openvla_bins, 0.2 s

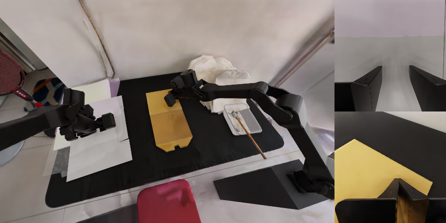R 16 -110 696, -63 -12 77, 64 -63 43, 0. L -313 83 555, -4 29 96, 94 -30 14, 34. Camera 530, 1 -56 -83

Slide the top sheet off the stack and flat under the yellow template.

128 128 128 128 128 128 0 128 127 127 128 128 128 103
